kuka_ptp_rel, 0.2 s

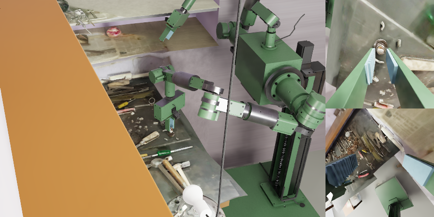R joints 96 100 -99 -128 -154 28 12, 342 -396 280, 56 -1 -83, -53 -77 -35, 86. L joints -23 96 24 -74 60 -74 -14, 431 5 43, -1 1 -100, 84 54 0, 20. Camera 860 1476 1220, -21 -79 -58, -97 26 0

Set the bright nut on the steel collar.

R: GRIP(85.3)
L: PTP_REL {A1 -0.50, A2 0.04, A3 -0.43, A4 0.46, A5 -0.41, A6 -0.81, A7 0.32}
L: GRIP(19.7)
